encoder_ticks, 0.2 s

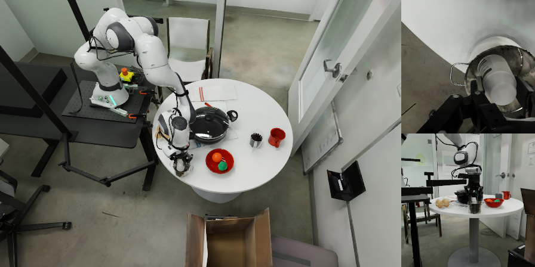R joints -18 44 -20 -115 22 154 39, 449 -378 82, -5 -4 -100, 100 -4 -5, 37. Camera 607 -929 1171, -5 57 -82, 99 10 1
1848,2554,1825,745,2298,3803,2497,37

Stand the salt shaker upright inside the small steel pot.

1833,2580,1838,772,2305,3806,2489,0
